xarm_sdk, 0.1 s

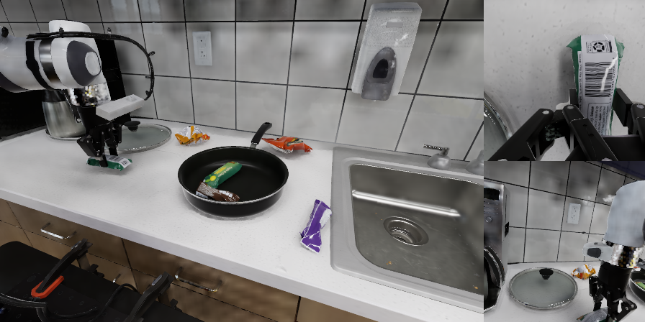R 449 232 39, 1 0 -100, -99 -12 -1, 40. Camera 9 -335 362, 83 30 -47, 34 -94 1
arm.set_servo_cartesian([449.1, 231.6, 39.0, -179.2, -0.2, -83.2])
arm.set_gripper_position(392)

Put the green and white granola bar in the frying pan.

arm.set_servo_cartesian([446.4, 203.8, 89.5, -180.1, 0.1, -93.7])
arm.set_gripper_position(1)
